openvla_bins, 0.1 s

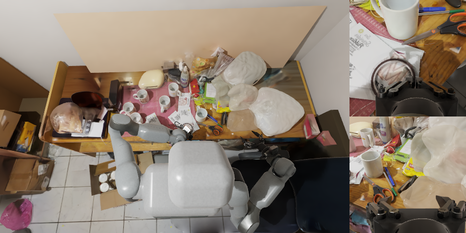R 477 118 1169, -33 -48 81, 90 -41 12, 89. L 123 121 1334, 36 -5 93, 73 64 -25, 7. Camera 1320, -2 -35 -94

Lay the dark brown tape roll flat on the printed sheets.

128 128 128 128 128 128 255 129 128 129 129 128 127 0
